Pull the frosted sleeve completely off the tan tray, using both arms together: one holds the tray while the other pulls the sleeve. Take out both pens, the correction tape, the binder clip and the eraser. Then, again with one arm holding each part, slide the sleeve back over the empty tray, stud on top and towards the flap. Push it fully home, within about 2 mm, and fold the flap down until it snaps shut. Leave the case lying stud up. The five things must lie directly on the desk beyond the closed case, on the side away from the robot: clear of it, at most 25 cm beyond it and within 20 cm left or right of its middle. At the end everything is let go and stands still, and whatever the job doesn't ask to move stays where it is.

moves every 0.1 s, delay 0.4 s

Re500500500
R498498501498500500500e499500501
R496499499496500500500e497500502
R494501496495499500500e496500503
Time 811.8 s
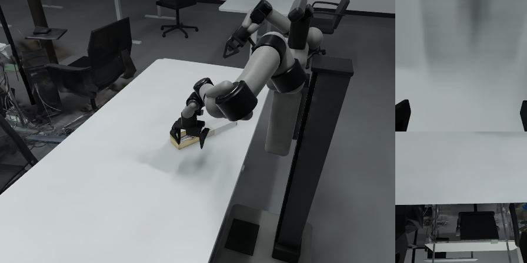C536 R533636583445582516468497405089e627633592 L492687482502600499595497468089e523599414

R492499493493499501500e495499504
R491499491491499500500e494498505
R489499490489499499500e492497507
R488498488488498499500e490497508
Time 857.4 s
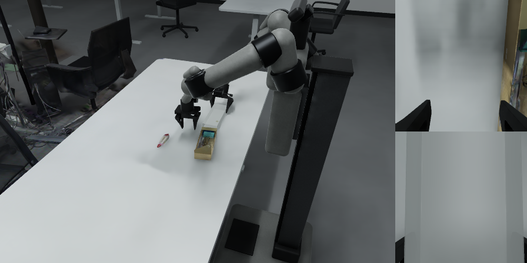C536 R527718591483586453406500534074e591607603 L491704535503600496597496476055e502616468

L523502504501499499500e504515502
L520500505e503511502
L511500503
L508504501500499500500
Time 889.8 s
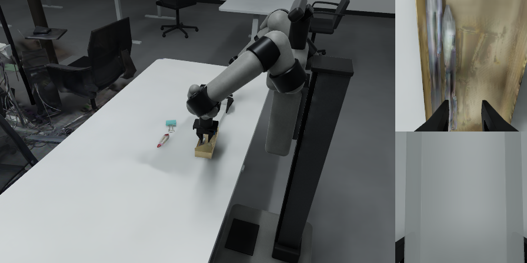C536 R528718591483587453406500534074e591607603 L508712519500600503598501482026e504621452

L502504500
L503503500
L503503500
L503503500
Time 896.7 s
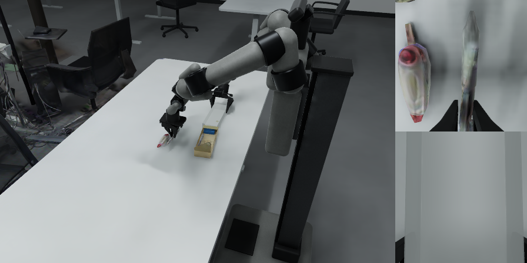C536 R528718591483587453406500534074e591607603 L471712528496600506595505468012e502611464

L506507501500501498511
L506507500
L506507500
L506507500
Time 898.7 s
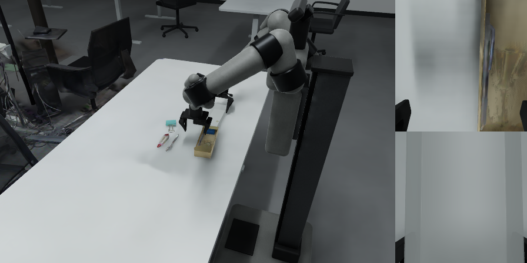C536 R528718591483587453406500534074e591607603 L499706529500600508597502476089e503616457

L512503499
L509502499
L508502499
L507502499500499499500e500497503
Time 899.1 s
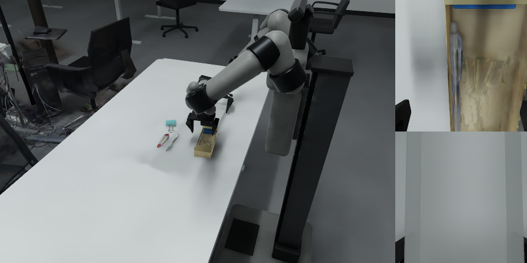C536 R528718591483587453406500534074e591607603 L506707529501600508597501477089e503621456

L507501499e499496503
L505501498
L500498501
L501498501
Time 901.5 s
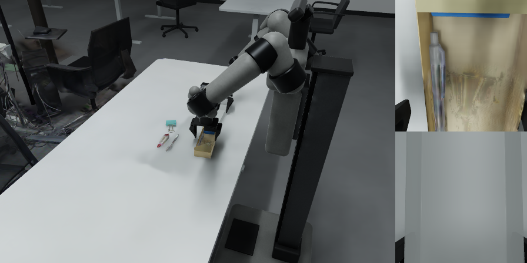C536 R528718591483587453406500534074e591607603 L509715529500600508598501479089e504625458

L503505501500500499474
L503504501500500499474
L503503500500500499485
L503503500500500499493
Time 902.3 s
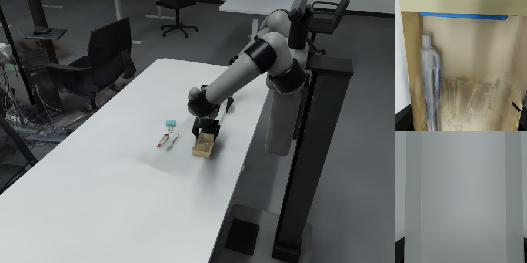C536 R528718591483587453406500534074e591607603 L509717529501600508598501479071e504626459

L503502499
L503502499
L503502499
L503502500
L503502500
L503502499
L497501493500503499490
L492499487500505499490
L490493485505506500490
L486488482509505503504
L484482486513503505500
L486477496517502505500
L489475500518502505500
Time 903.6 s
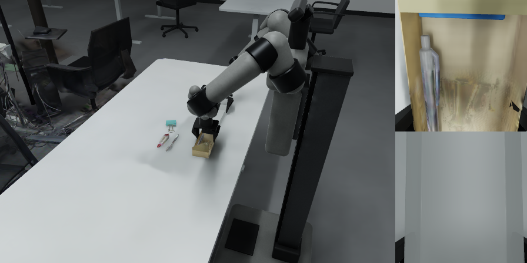C536 R528718591483587453406500534074e591607603 L509717529503599511597500474070e504624456

L488477497518501506500
L489478497518501503500
L490478498517502501490
L492481498516502496490
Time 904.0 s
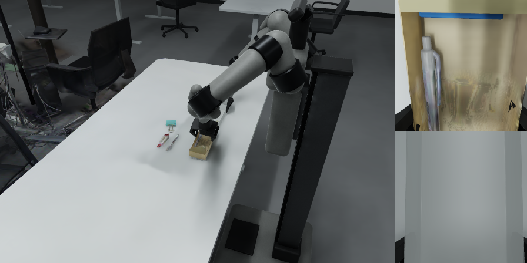C536 R528718591483587453406500534074e591607603 L507711526502595530595507470070e506616443

L496484498515503492504
L496488498514503489500
L495491497513502488500
L498496496507501492500
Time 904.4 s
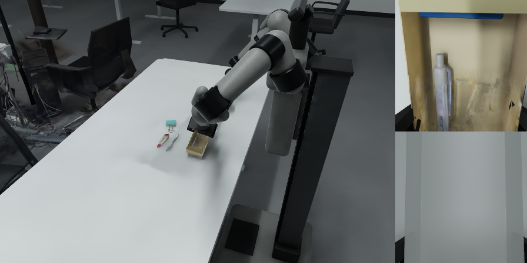C536 R528718591483587453406500534074e591607603 L505704526502584553594516471070e510611432

L499499497502500497500
hold
L500498501
L500498501
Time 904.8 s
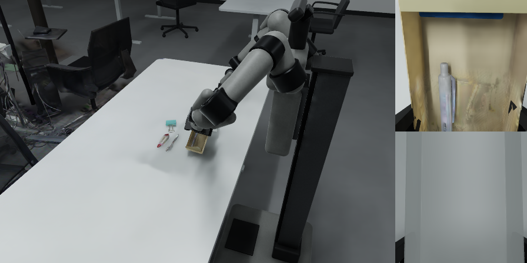C536 R528718591483587453406500534074e591607603 L504699526515572568595509469070e514610426

L499498501
L499498501
hold
hold
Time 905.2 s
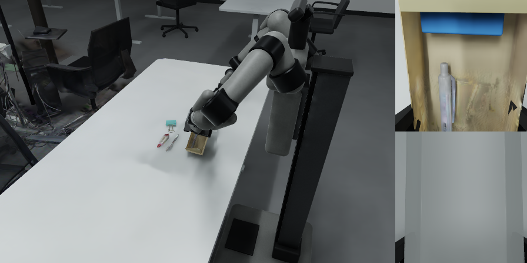C536 R528718591483587453406500534074e591607603 L504699525516571568595508469070e514610425

hold
L501496501505500499500
L501493501510499498500
L500498498506499499500
L499503497
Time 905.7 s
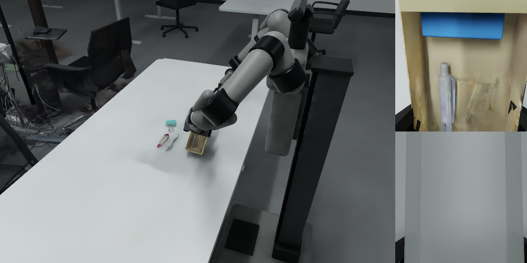C536 R528718591483587453406500534074e591607603 L503699525516571568595508469070e514610425

L498502499
L498502499
L498502499
L498502499
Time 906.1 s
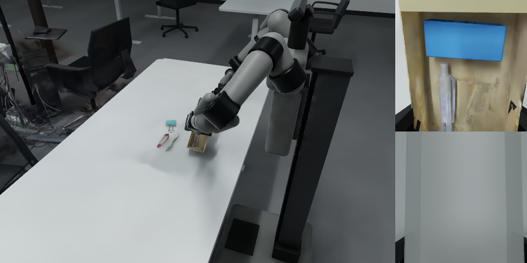C536 R528718591483587453406500534074e591607603 L505696526518564575595508470070e515611423

hold
hold
hold
L499506499492500502500
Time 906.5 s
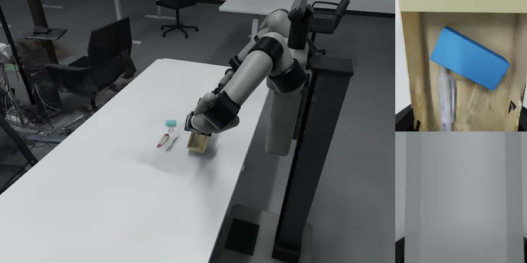C536 R528718591483587453406500534074e591607603 L504697526518564575595508470070e515611423

L500513499485500503500
L500512502483501504500
L500508505484502505500
L499509504484501505500
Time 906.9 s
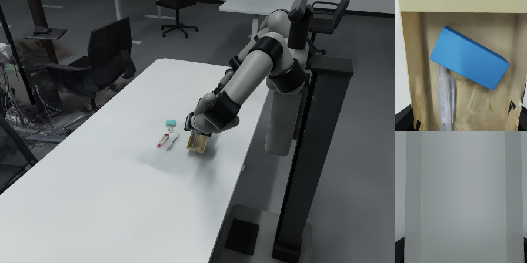C536 R528718591483587453406500534074e591607603 L504698525517566573595508471070e515611424

L500509504484501504500
L500510503484501504500
L498511502483501505500
L499511502483501505500
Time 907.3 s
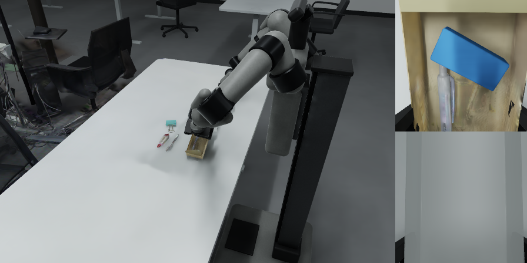C536 R528718591483587453406500534074e591607603 L504705524514583555595505469070e511611430

L499510503483501505500
L499510503484501504500
L500511502485501504500
L500509502490501503500
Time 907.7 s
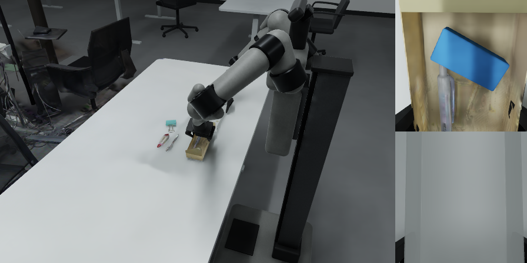C536 R528718591483587453406500534074e591607603 L504711524510594533595502468070e507614440

L502507502494501501500
L502504500497500501515
L501502497498500500515
L502501497499500500511
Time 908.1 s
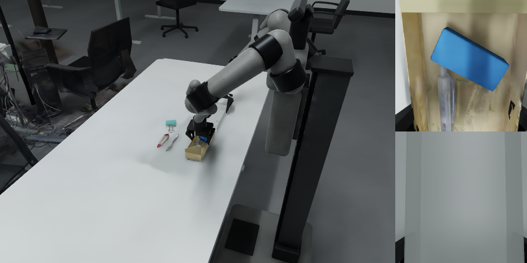C536 R528718591483587453406500534074e591607603 L503716524504599512594500467070e504617452

L503501497
L503501497
L502501497
L501484498
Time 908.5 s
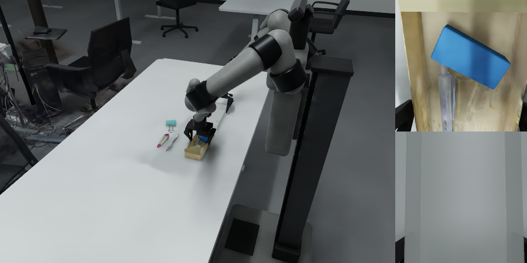C536 R528718591483587453406500534074e591607603 L502717525502600509594501467083e503618455

L500468499
L493468496502500506460
L480476491504499512460
L483487485503498512460
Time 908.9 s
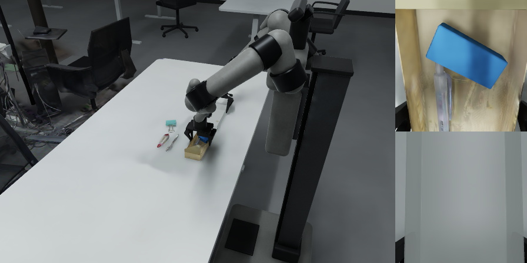C536 R528718591483587453406500534074e591607603 L504717524503600508594500467083e503617455

L486492486502499510473e504499481
L489493490502499509489e504501485
L493496495502499506500
L499503497
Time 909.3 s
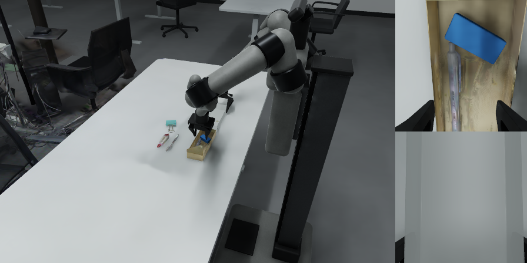C536 R528718591483587453406500534074e591607603 L502708522496599512594508467041e504613450

L500506499
L499506499
L499506500
L500507500501500501500
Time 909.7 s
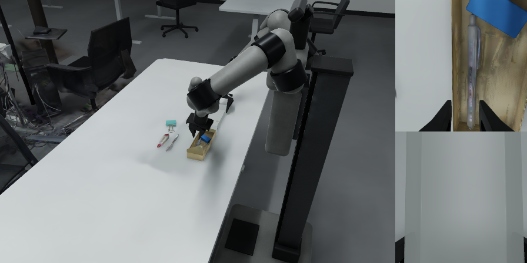C536 R528718591483587453406500534074e591607603 L498705519485598513593518469022e505612446

L500508500
L501507500
L500504500
hold
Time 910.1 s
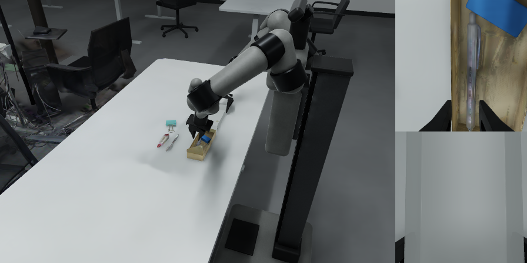C536 R528718591483587453406500534074e591607603 L498707518485598513593519469022e505613445

hold
hold
hold
hold
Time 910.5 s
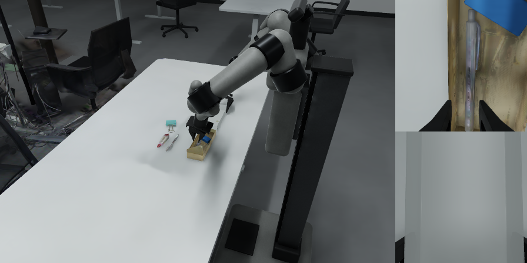C536 R528718591483587453406500534074e591607603 L498709517484598513593519470022e505614445

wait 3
L501501500
L502503499501499501500
L503504498501498501500
L504504498
L502504498
L501503498500498500500
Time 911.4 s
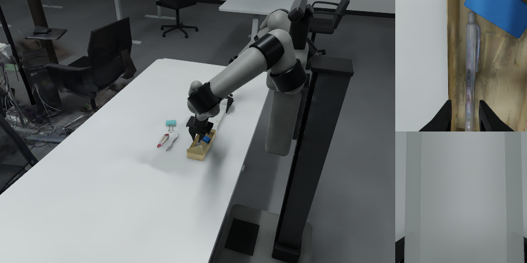C536 R528718591483587453406500534074e591607603 L498709518484598514593520470022e505615445

L502504499
L502504499
L500504499
L500504499
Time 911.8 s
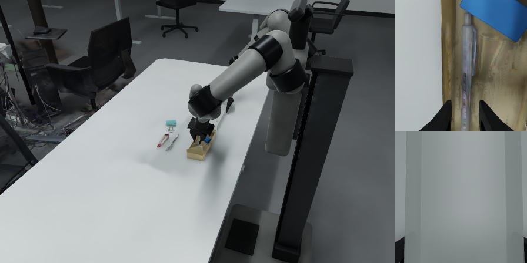C536 R528718591483587453406500534074e591607603 L499711518483597515593521471022e505617445

L500504500
L499503501
L498503502
L498503503e501507499
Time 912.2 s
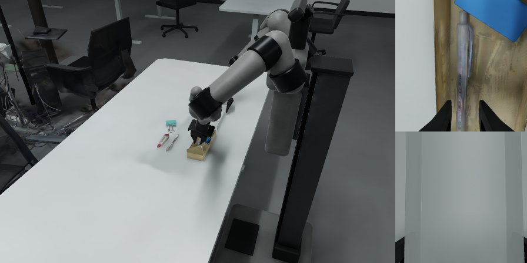C536 R528718591483587453406500534074e591607603 L499713517483597515594521472022e506619445

L498504503e501508499
L500503501
L499503500
L498503501
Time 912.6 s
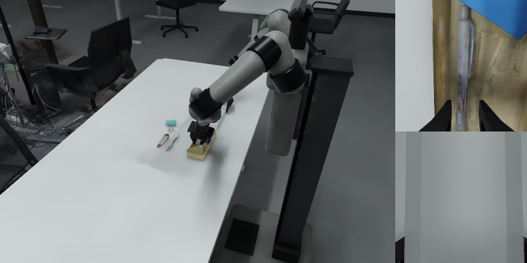C536 R528718591483587453406500534074e591607603 L499715516482597514594521472022e506620445

L498504501
L500503502
L500503502
L500504502
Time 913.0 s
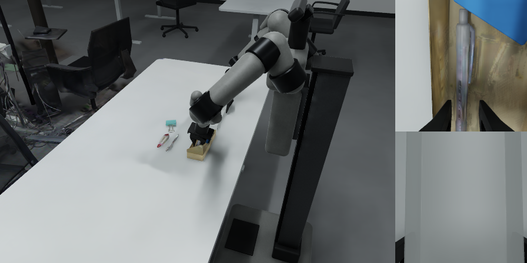C536 R528718591483587453406500534074e591607603 L498716517482597514594522472022e506622445

L501505502
L501504502
L501502502
L500500500
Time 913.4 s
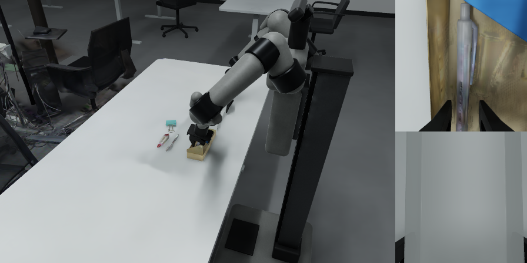C536 R528718591483587453406500534074e591607603 L498718516482597514594522472022e506623445

L500500500500500500500
hold
hold
L500500501500500500478
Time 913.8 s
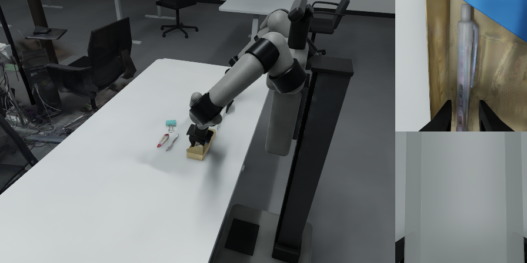C536 R528718591483587453406500534074e591607603 L497718517481597514593522472022e506623445

L500500500500500500478
L502500500500500499491
L502501500500500499494
L502501500500500499494
L502501500500500499494
L503495500
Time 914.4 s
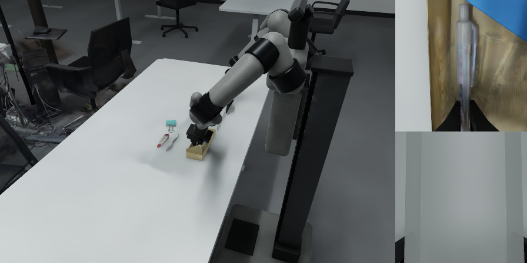C536 R528718591483587453406500534074e591607603 L497718517480597515593523472007e506623445

L504490500
L503484501
L498480500
L495475502
L490469505500499503494
L489477505500500504494
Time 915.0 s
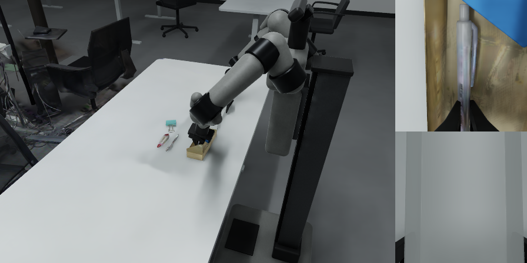C536 R528718591483587453406500534074e591607603 L500717518483597515594521472007e506623445

L491488501500500503494
L492493500
L491493500
L492494500
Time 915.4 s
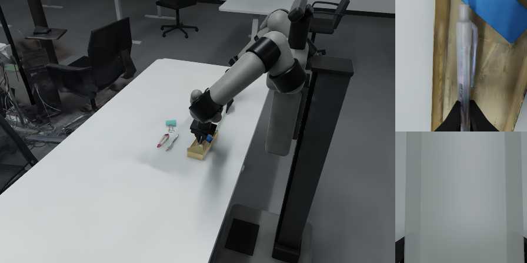C536 R528718591483587453406500534074e591607603 L502711518485598515594519472007e506620444

L492494500
L494495500
L496497499
L498498500
L499498500
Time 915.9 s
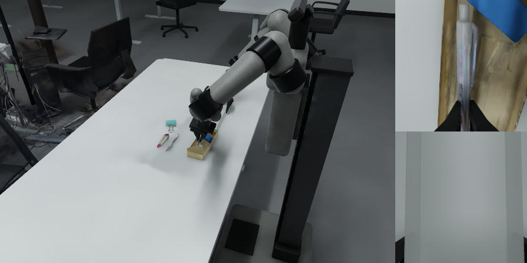C536 R528718591483587453406500534074e591607603 L501709519484598515594520472007e506619444

hold
hold
hold
hold
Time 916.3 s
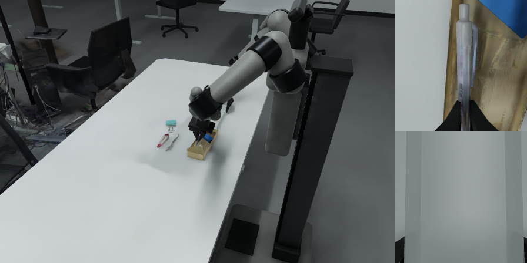C536 R528718591483587453406500534074e591607603 L500709518483597514594521472007e506618444

L486498507500501500494
L473496514500503500494
L464493518501504502494
L467500520501504502494
L470512519501504501494
L474516517501503501494
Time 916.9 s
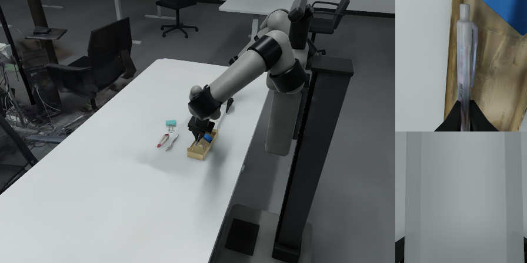C536 R528718591483587453406500534074e591607603 L497709518484598513594519471007e505617445

L485520512
L495526509501502499494
L503526505
L509523502
